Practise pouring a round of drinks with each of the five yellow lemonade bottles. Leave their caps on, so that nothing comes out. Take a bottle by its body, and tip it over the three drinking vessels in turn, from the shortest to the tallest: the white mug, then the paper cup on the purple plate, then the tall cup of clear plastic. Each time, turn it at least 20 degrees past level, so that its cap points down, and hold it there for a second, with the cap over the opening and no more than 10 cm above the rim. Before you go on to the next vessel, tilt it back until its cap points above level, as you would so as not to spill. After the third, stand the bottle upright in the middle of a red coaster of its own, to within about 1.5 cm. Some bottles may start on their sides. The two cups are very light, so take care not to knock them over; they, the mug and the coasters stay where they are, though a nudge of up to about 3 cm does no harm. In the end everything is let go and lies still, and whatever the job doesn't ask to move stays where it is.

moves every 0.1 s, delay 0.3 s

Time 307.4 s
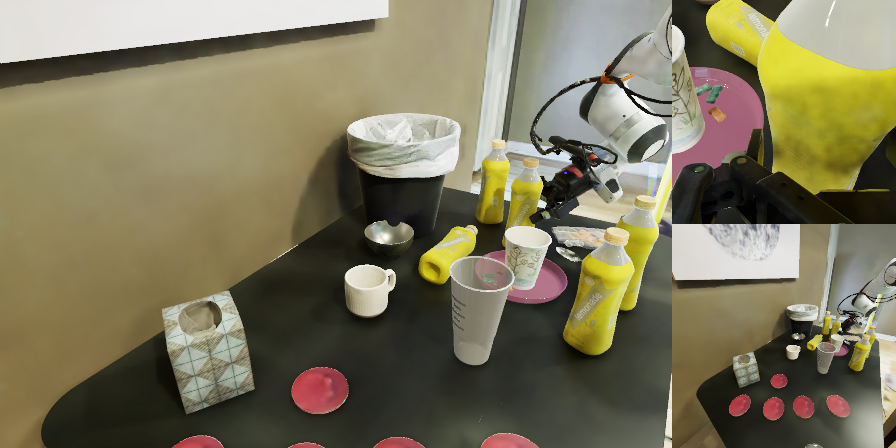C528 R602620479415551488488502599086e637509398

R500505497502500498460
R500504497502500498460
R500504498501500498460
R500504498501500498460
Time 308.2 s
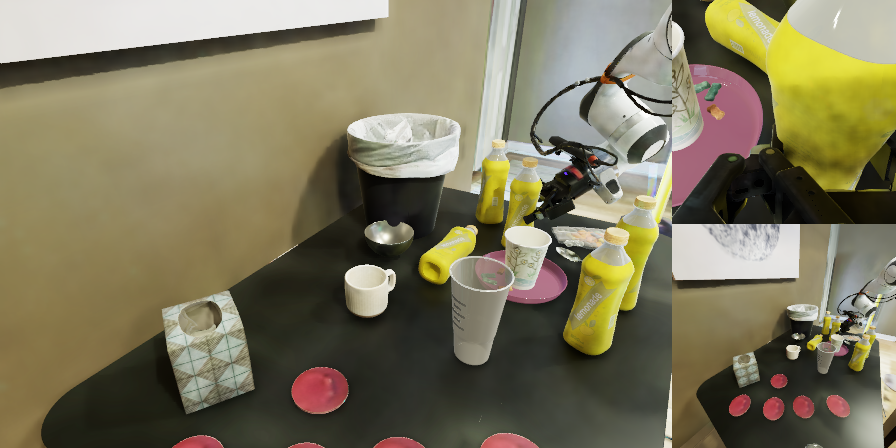C528 R602620479415552489488501599061e636508397

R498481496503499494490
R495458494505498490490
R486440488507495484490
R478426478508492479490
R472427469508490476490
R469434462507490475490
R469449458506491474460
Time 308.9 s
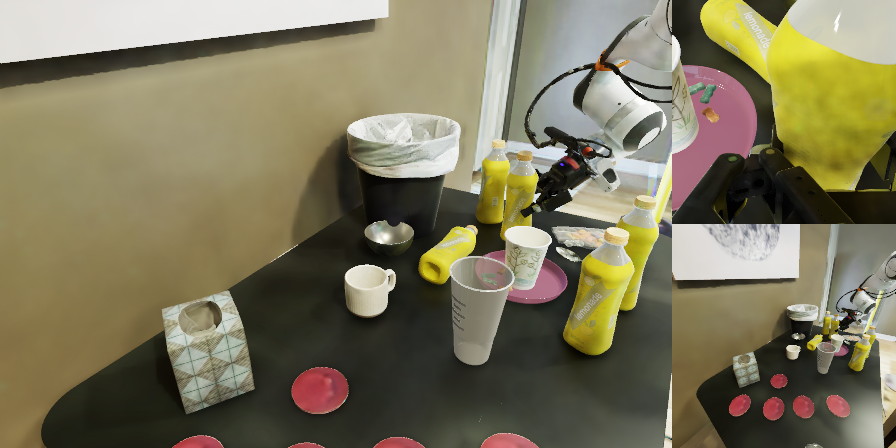C528 R600614480420559491486496599061e632500394

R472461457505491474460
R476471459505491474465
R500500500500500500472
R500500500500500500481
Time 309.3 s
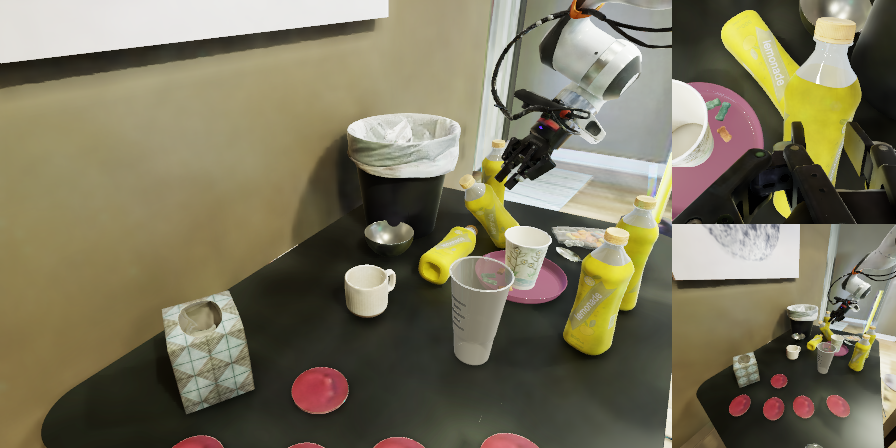C528 R588596474438578490473492596031e621481381

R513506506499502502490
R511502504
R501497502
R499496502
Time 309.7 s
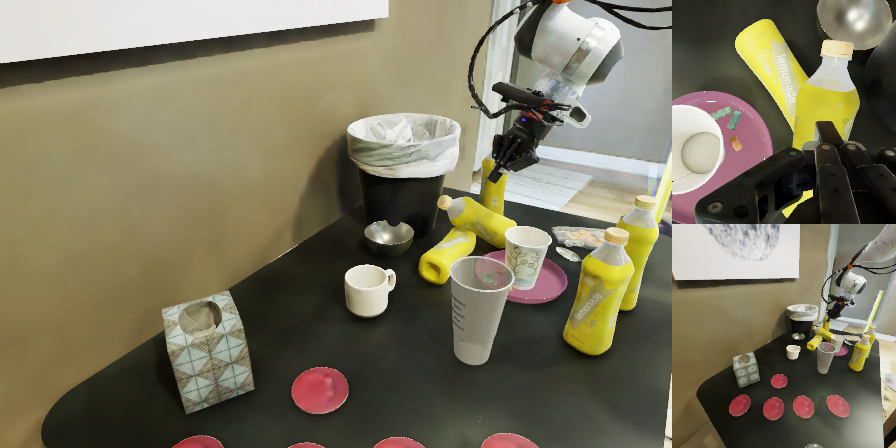C528 R582593470446584490469492595000e616475374

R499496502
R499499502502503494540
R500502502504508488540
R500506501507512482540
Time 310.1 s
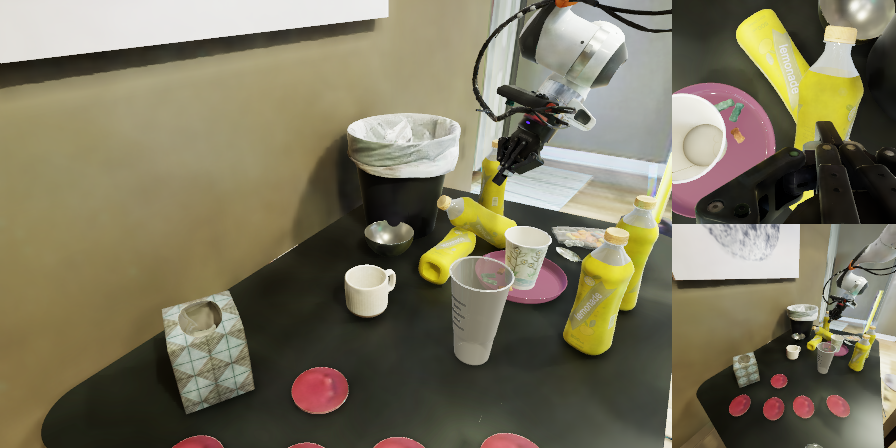C528 R584594470446584490470492595000e616475375

R501507495507515479540
R503506492508515478540
R506504490509516479540
R509505491511516480540
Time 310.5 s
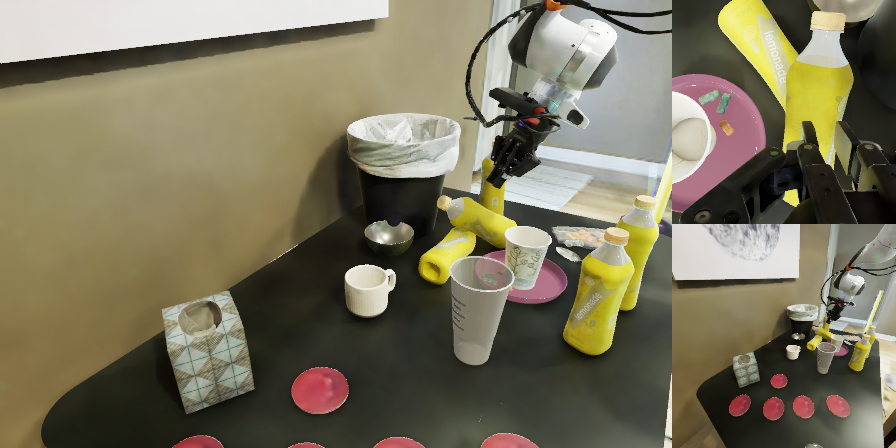C528 R583597473455589498476489596024e613474373

R510505492512515481540
R509502492509511486533
R508502494507508490524
R509502498507507493516
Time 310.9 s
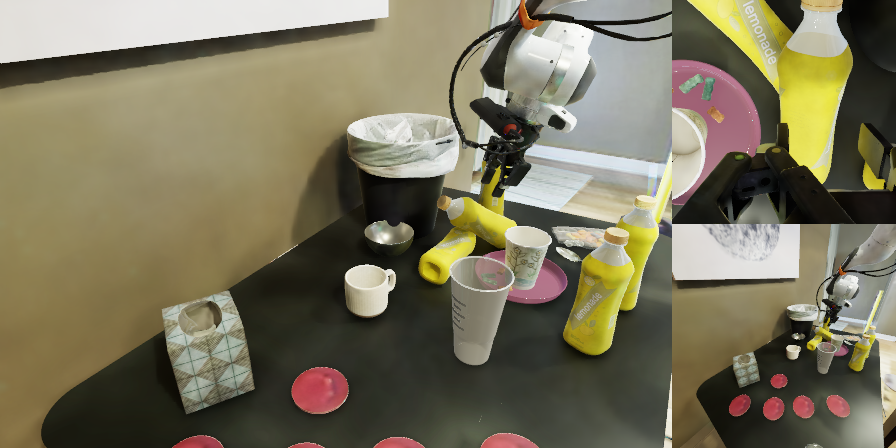C528 R582600472475596514487483598059e605473366

R511503501508506494507
R510505502508506494500
R507507501508505495500
R505506501506504496500
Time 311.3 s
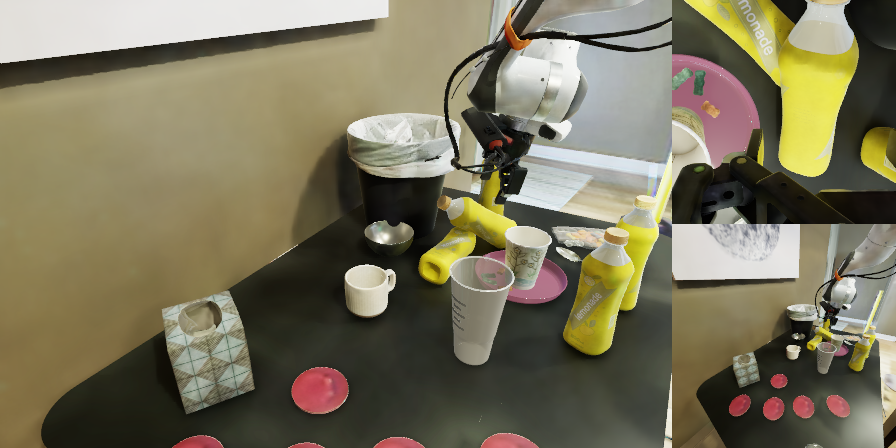C528 R582602471486596524493475597088e600472362

R503504501504503497500
R502501501502503499500
R502499502502503500500
R502498502
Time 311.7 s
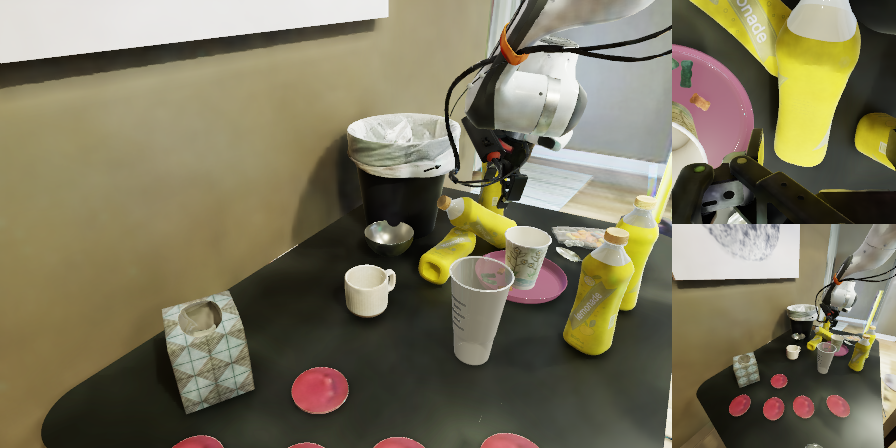C528 R584604471491595531495469595087e598473362

R502498502
hold
hold
hold
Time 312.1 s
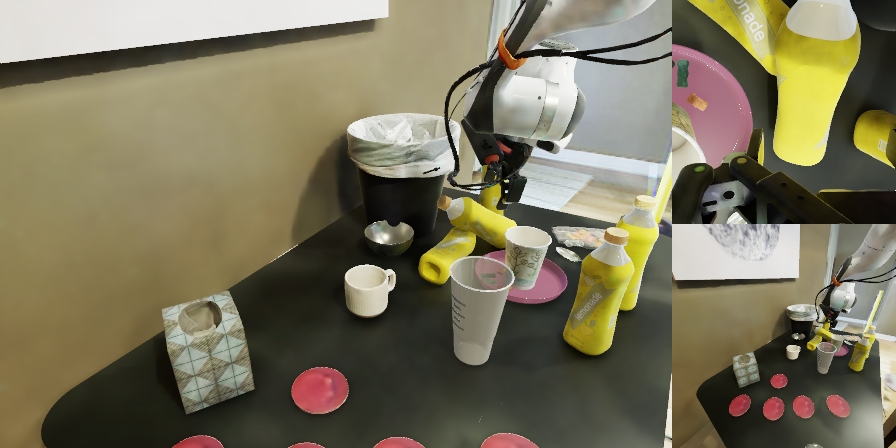C528 R584604471492594532496467594087e598473362

hold
hold
hold
hold
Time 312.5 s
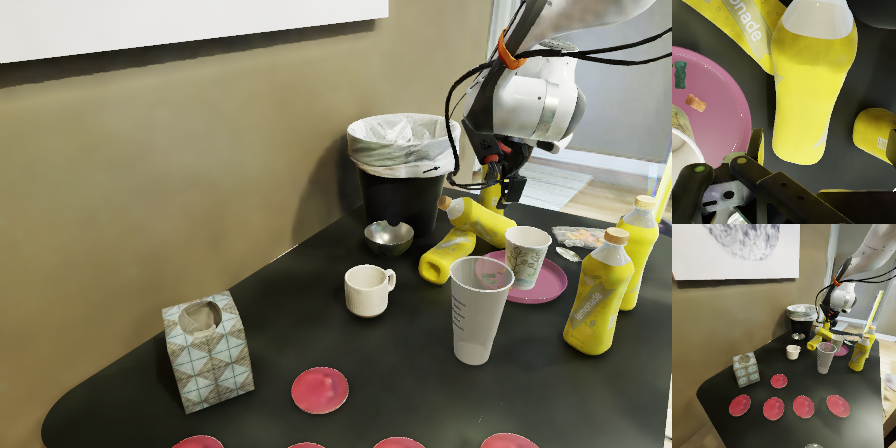C528 R584604472492594533497467594087e598473361

hold
R499514504
R497529509
R496542514500500499500
R495538516
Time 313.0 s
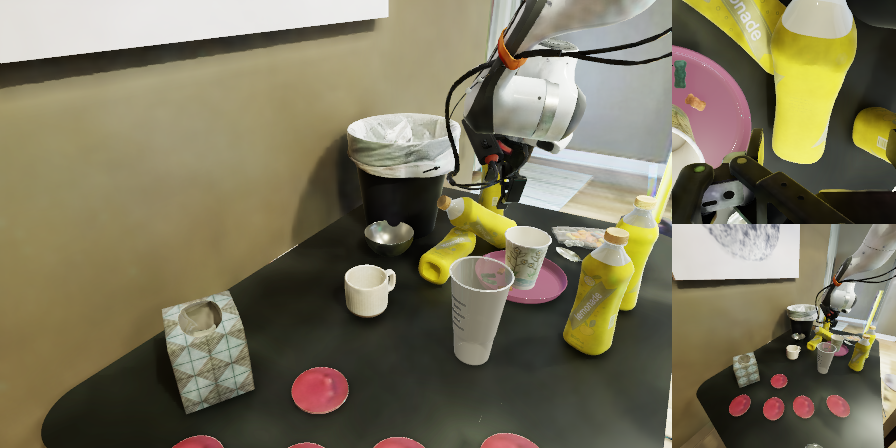C528 R584604472492594533498467594087e597474362

R495539521
R494539523
R493535523
R494532521
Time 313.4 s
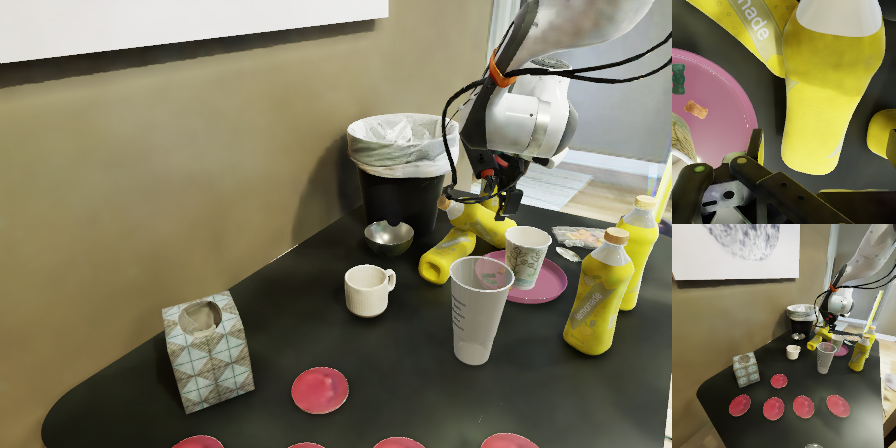C528 R584613472494594533499467595087e595479366

R494525519
R494519516
R494512513
R494507510
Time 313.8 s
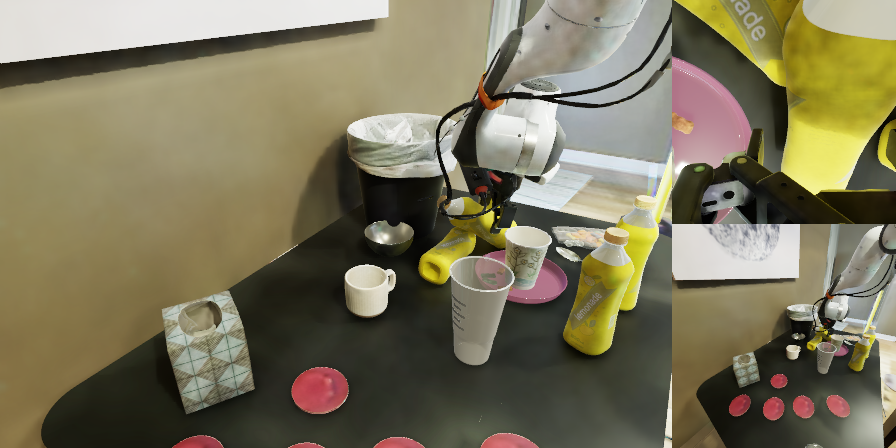C528 R584622475495594533499467595087e593486371

R494504509500498502460
R494503507500498502460
R495503507500498501460
R496503506500498501460
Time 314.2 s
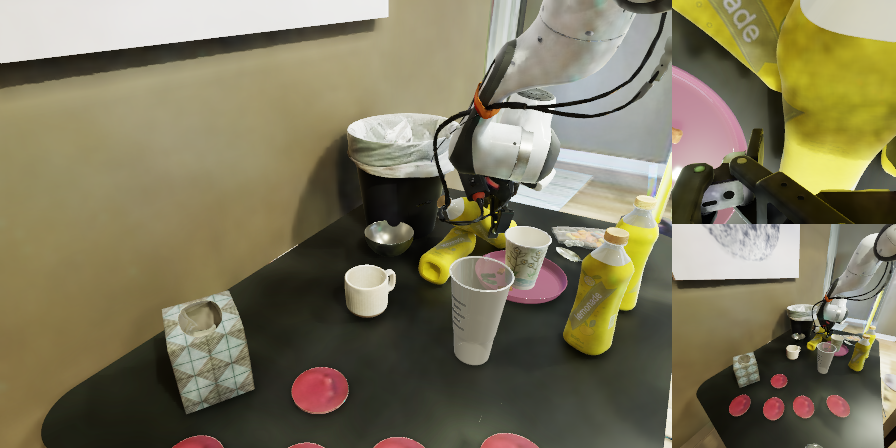C528 R584625477495594533499467594086e592489373

R497504505500498501460
R498504503500498501460
R499504502500499501460
R499504500499500500460
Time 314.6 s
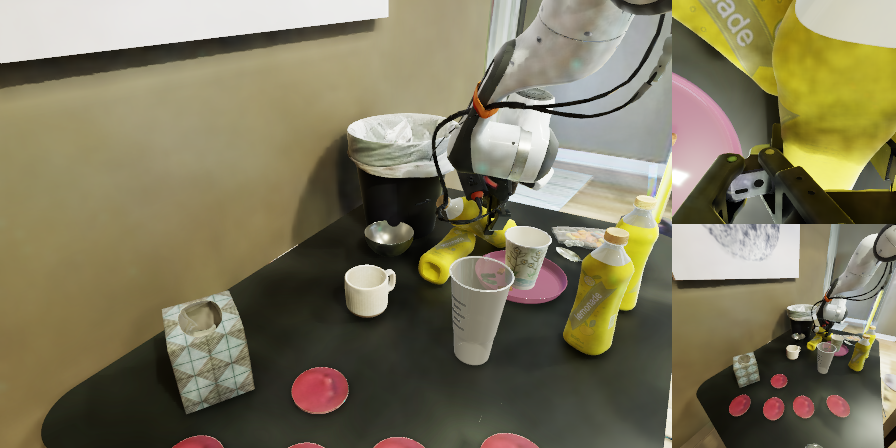C528 R583625479495594533499466594061e593490374

R500503499
R500503498
R500503497
R500503497
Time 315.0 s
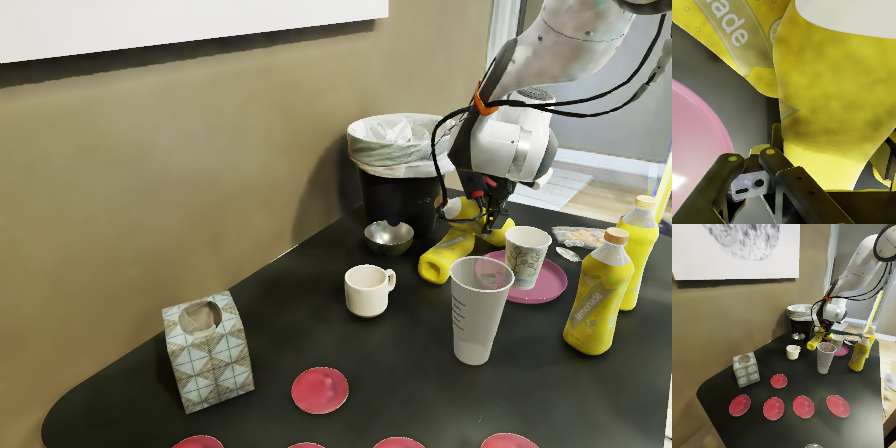C528 R582625480493594534498466594061e594490375

R500481495497497504490
R499460493495495508490
R496439486492490514490
R492420480490486520490
R493429480493489517490
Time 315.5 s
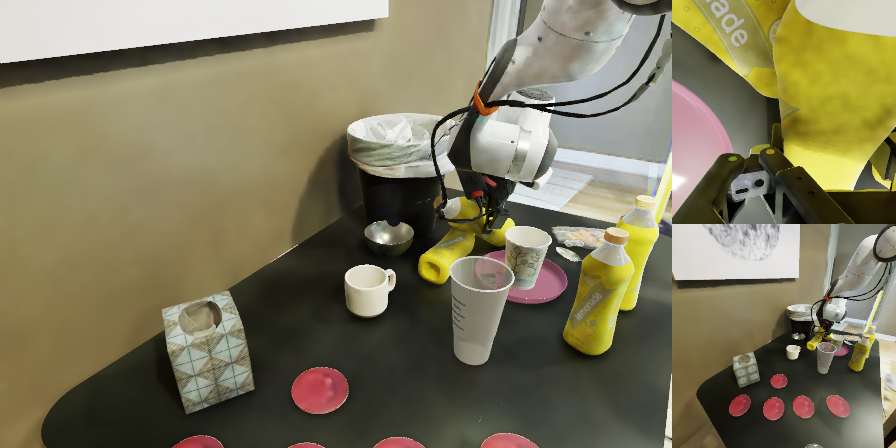C528 R582625480492594533497467594061e595489375

R497445480496493512490
R498467480498496506490
R496484480498498503490
R496492482
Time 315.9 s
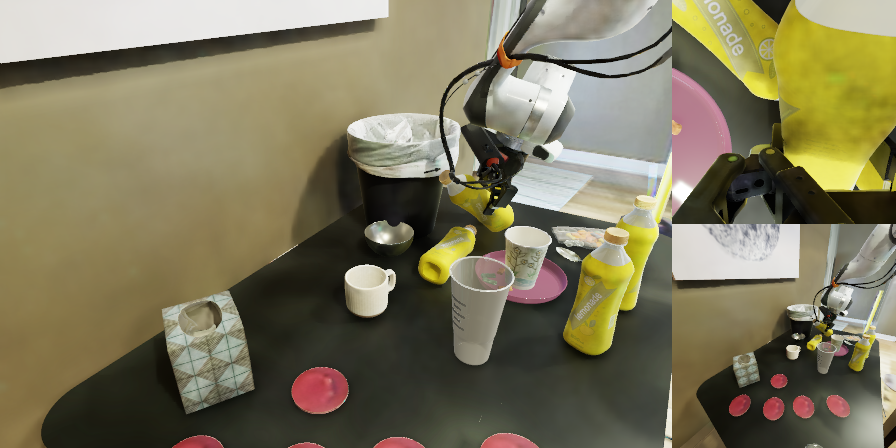C528 R581611480477594524492473596061e604480374

R498492485
R501489490
R502488494
R501490497
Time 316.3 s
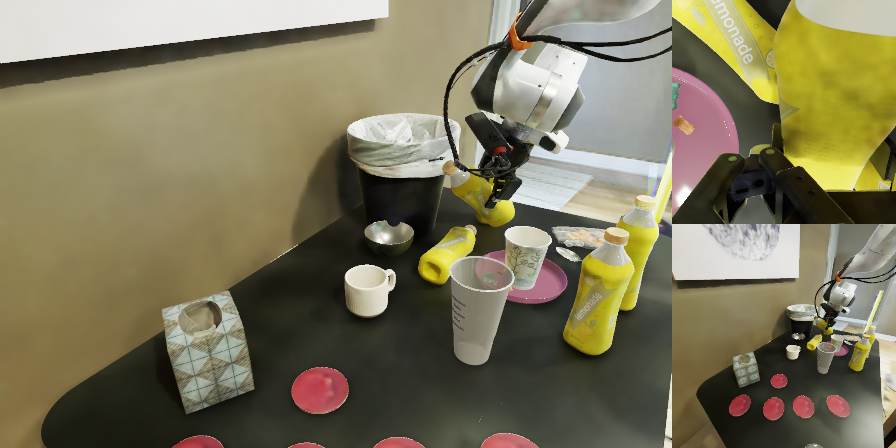C528 R580608477473594522491475596061e607476372

R501494498
hold
R501503501
R501504502
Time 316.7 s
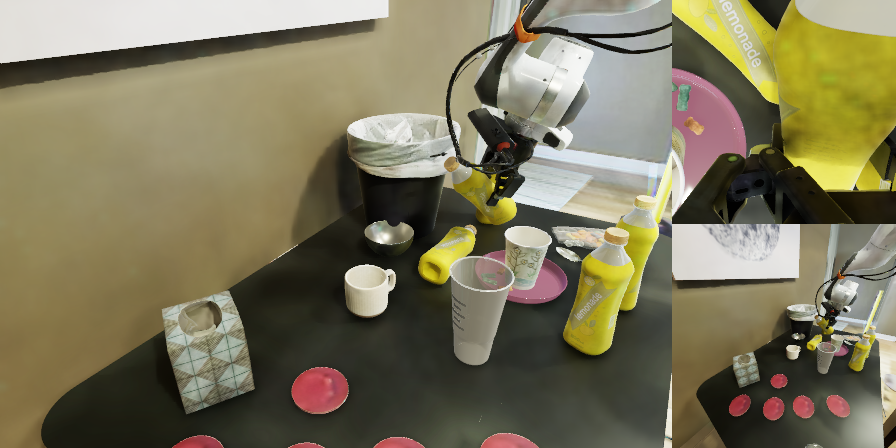C528 R580605475472593522491474596061e608474370

R501504503
R501503503
R501503504
R501503504
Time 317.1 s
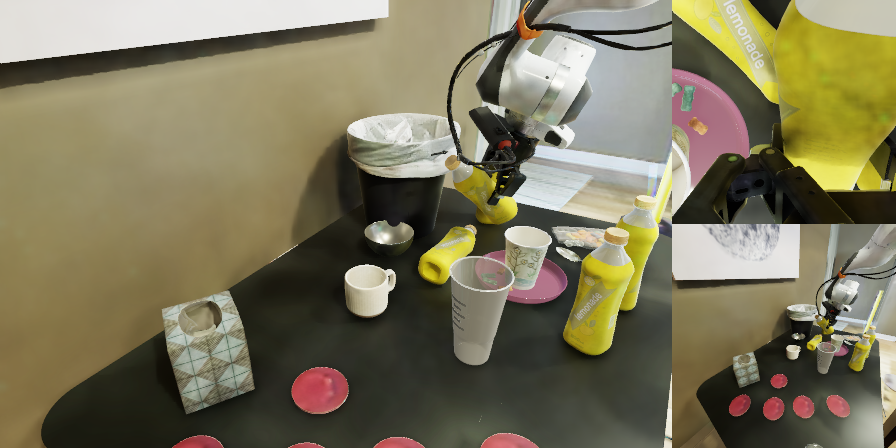C528 R580604474472593522491475596061e609473369

R501503503
R500503503
R499502503
R498501504
R498500504
R499499503
hold
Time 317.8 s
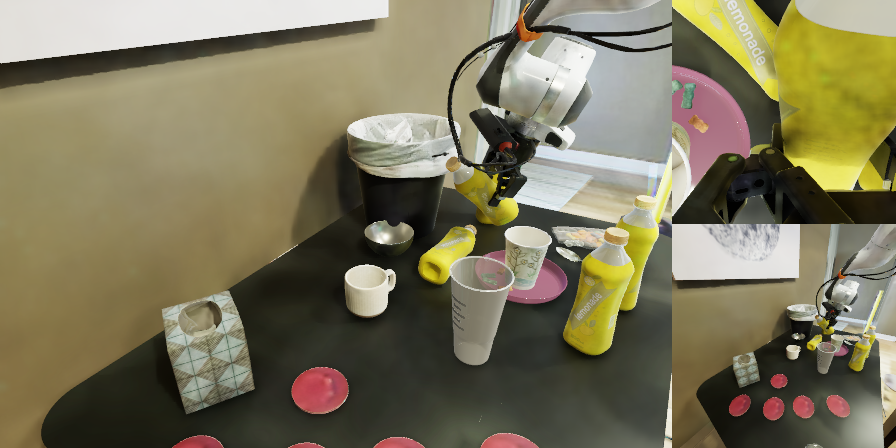C528 R581605474472594522491475596061e608473369

hold
hold
hold
hold
